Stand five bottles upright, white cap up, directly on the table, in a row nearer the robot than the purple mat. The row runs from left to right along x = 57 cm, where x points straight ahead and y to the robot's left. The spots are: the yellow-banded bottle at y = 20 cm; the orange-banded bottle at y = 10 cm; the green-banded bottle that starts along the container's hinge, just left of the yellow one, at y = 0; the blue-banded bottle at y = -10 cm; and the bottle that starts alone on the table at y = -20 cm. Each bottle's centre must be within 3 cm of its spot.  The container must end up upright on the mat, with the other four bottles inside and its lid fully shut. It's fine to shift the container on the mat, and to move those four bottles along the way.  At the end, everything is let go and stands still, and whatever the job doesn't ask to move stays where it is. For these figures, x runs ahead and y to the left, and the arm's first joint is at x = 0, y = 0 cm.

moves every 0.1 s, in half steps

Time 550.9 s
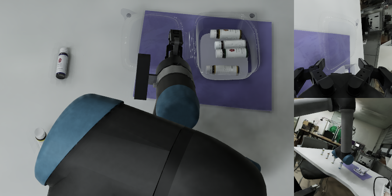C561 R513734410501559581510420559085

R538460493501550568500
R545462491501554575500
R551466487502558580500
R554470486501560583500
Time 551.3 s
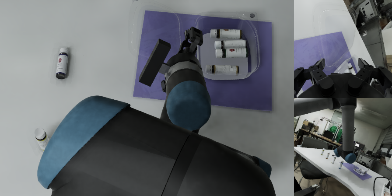C561 R518729409501559581548429551085

R558476483502562585500
R559482481500562587500
R558490479500562587500
R558496479500564587500
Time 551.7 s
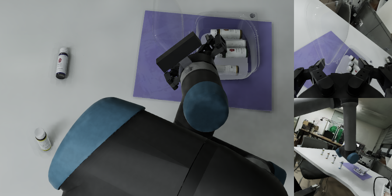C561 R526727407501559581581453534085

R554504478500564587500
R550510477502562587500
R546514478502558579500
R541516478502552572500
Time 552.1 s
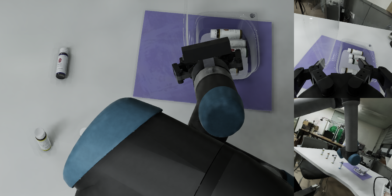C561 R531727405501559581597481513085

R541516482500542558500
R539518484501534548500
R535512475499522532500
R527510465499514519500
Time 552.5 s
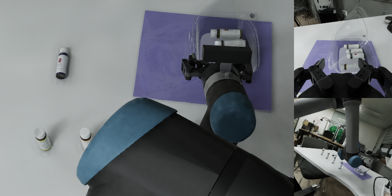C561 R537728403501559581600505495085

R518504449499508511500
R511498436500504506500
R506494442
R502492449
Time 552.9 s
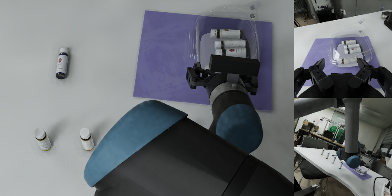C561 R539729397501559581599509492085

R501492466
R500494479
R499496488
R498496494
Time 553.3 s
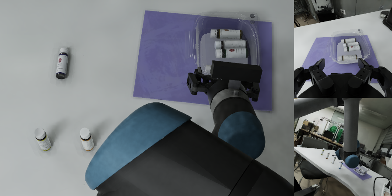C561 R539728394501559581599509492085

R499496496
R499496498
hold
hold
